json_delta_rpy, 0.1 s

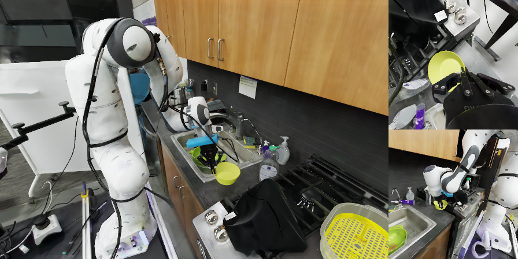R 376 47 246, -1 -45 -89, -70 64 -31, 5. Camera 3 -517 834, 39 79 -48, 88 -47 -5

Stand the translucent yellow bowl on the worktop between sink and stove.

{"arm": {"position": {"x": -1.8, "y": 0.3, "z": -12.9}, "grip": 0.00}}
